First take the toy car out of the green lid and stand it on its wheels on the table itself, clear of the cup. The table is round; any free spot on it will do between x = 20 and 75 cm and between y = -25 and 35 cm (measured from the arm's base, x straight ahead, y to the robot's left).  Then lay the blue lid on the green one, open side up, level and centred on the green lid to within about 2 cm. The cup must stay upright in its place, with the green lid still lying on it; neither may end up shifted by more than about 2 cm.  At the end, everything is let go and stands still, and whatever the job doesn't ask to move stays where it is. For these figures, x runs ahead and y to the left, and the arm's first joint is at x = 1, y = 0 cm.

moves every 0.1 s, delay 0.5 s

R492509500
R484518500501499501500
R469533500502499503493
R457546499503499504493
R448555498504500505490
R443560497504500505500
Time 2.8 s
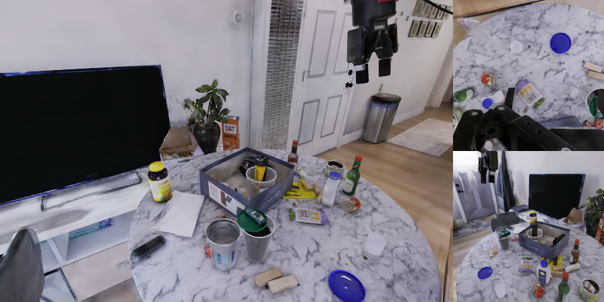C527 R584520372520597483417507444088e661456307

R441562497504500506490
R441562498503500506495
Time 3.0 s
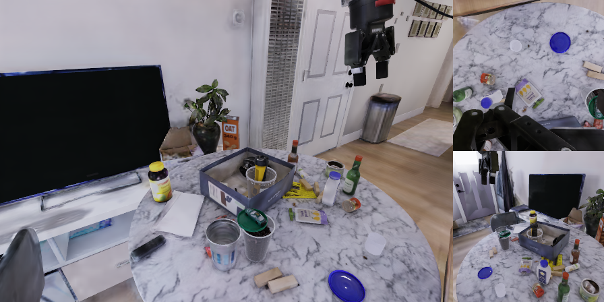C527 R579525372519597485418507443084e659456308

R442561499503500506491
R442560499504500506495
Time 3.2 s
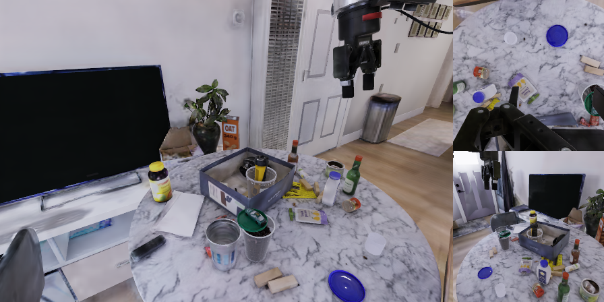C527 R574531372517598487419507442081e657456309

R442561500504500506491
R442561501505500505495
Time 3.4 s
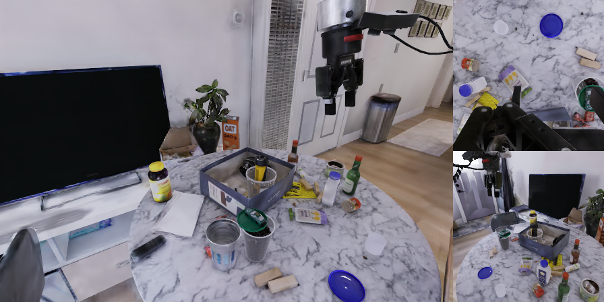C527 R565541372515598489419506441076e653457312

R445563503505499505491
R445564504505499505495
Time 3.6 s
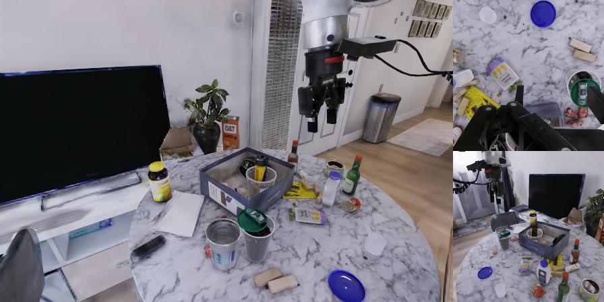C527 R556550371512599491420504440070e648458315

R450560505505499504492
R455557506505500504500
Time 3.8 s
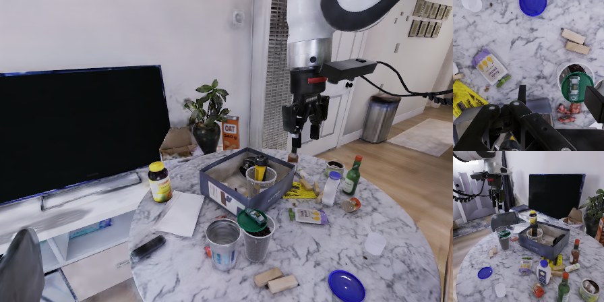C527 R547559370508599492420502440065e643459319

R465548506504500503500
R474540506504500503500
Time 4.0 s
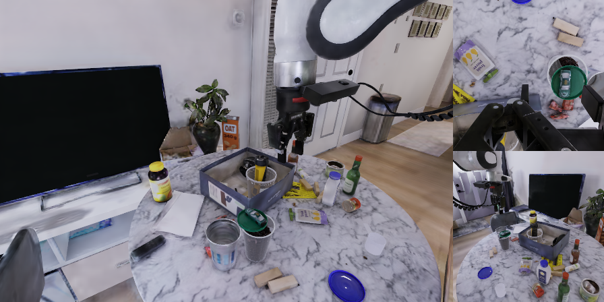C527 R540569369506600494421501439060e637462323

R482530507503501502500
R488523507
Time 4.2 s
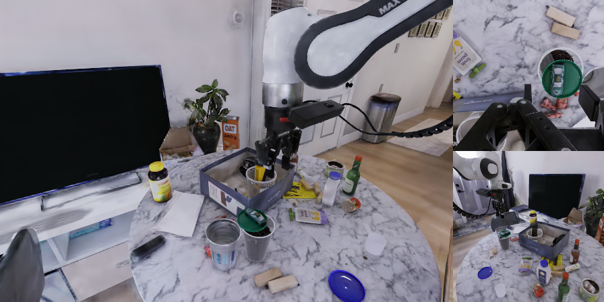C527 R533579369503600496421500438056e632465326

R491513507
R492505506
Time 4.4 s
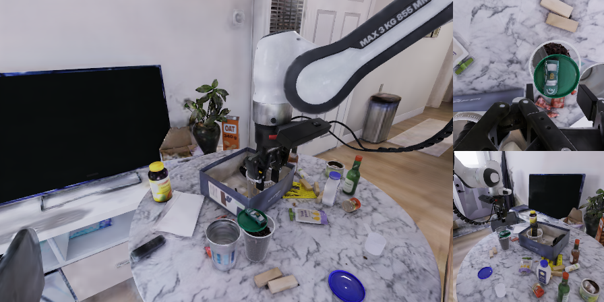C527 R528588369502600497422499438052e627468329

R493500506
R494498506
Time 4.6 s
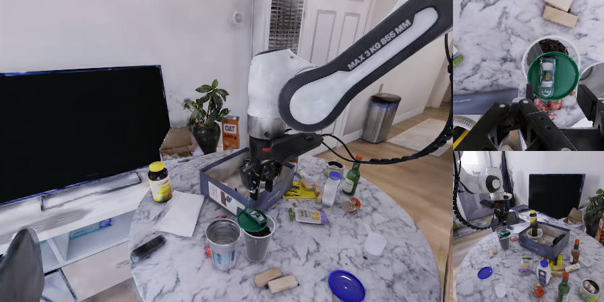C527 R526594369501600498422499438052e623471331

R494498506
R495499506
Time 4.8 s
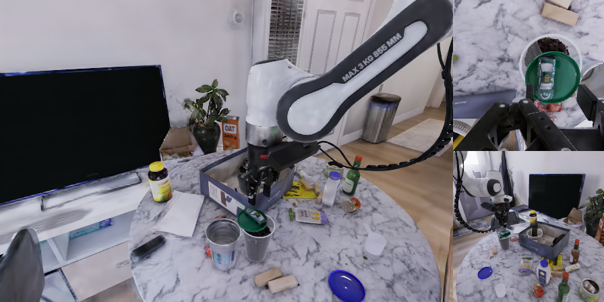C527 R525597369500600498422499438052e622472332

R496500505
R497501503
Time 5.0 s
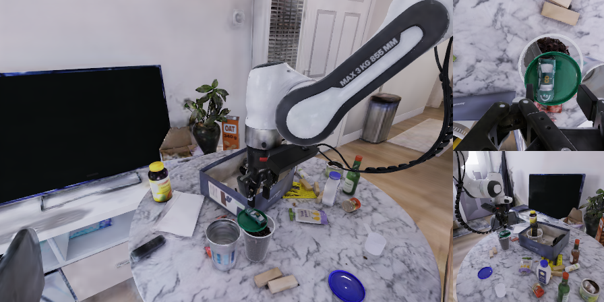C527 R525598369500600498422499438052e622472332

R498501502
hold
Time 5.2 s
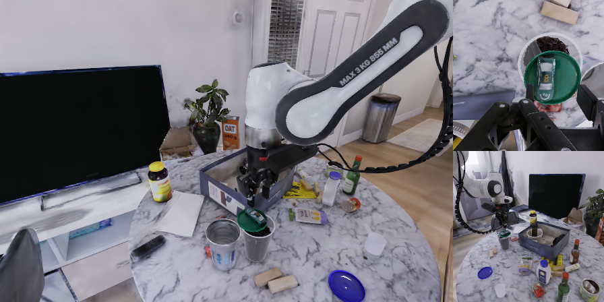C527 R525597369500600498422499438052e622472332

hold
hold
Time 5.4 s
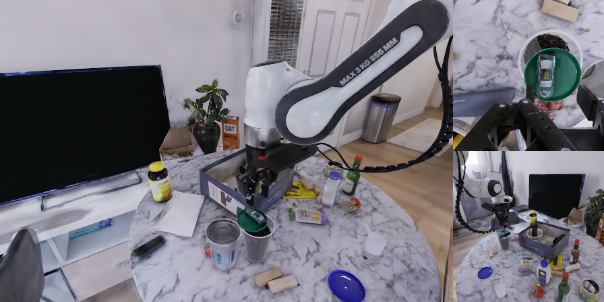C527 R524597370500600499421499438052e621473332

hold
hold
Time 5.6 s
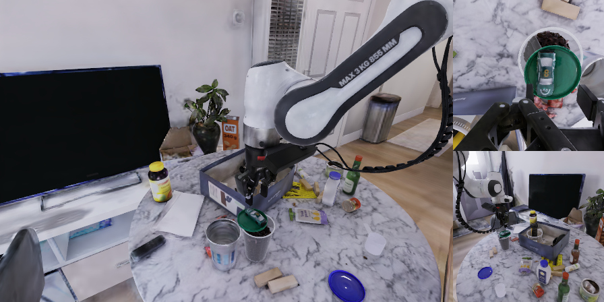C527 R524597370500600500421500439052e621473332

R501510500500499500500
R501520500500498500500
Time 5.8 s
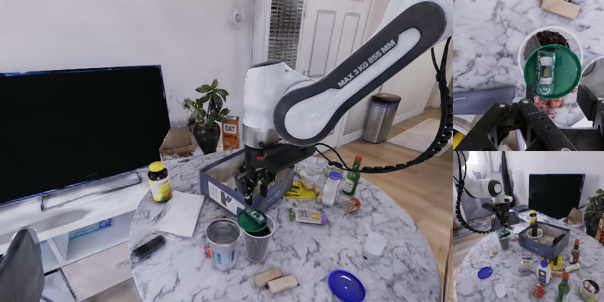C527 R524597370500600500421500439052e621473332

R502529500
R503534500500497499500
R503531500
R503526500
R502519500
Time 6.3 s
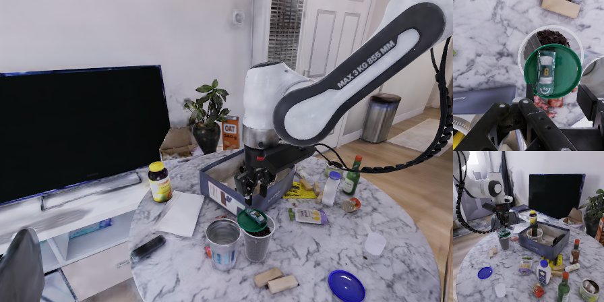C527 R523599371500600500421500438052e620474333

R501514500
R501508500
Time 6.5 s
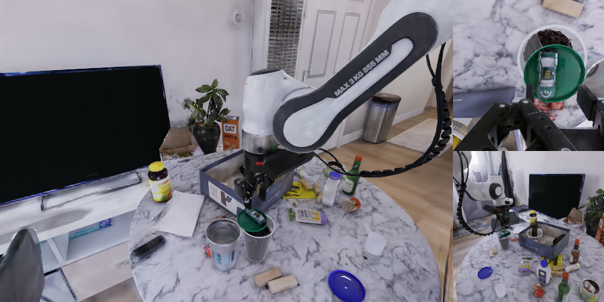C527 R523604371500600500422500438052e618475334

R501504500
hold
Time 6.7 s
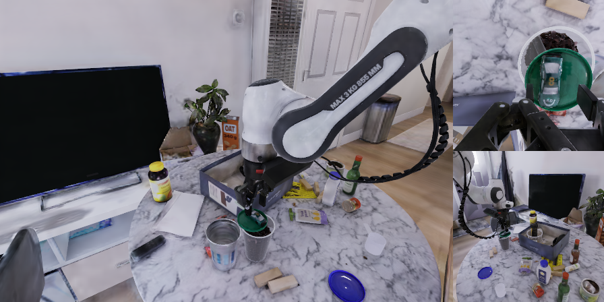C527 R524608371501600500422501437052e617477335

hold
hold
